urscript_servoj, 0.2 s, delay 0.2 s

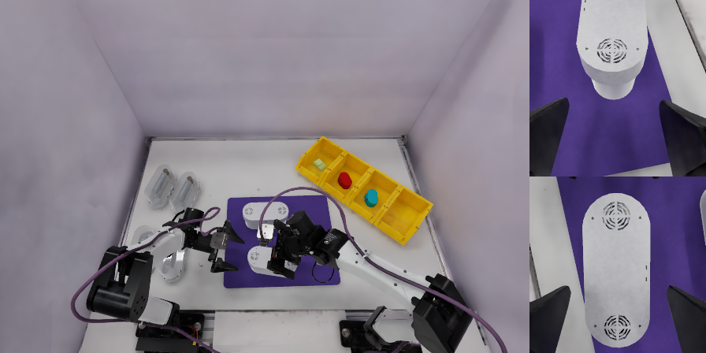R joints 47 82 55 -25 -24 -27, 194 -12 123, 8 69 -72, 99 -12 -1, 90. L joints -11 87 38 -28 73 77, 205 113 85, -12 -95 -28, -99 12 1, 86. Camera -83 6 989, 55 3 -84, 4 -100 -1
servoj([0.8207, 1.4235, 0.9558, -0.4427, -0.4229, -0.4745]) # right
rq_move(12) # right
servoj([-0.1921, 1.5250, 0.6556, -0.4902, 1.2763, 1.3427]) # left
rq_move(24) # left

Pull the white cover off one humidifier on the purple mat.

servoj([0.8384, 1.4676, 0.9188, -0.3557, -0.4109, -0.4593]) # right
rq_move(10) # right
servoj([-0.2625, 1.5472, 0.5113, 0.1442, 1.3037, 0.8891]) # left
rq_move(21) # left
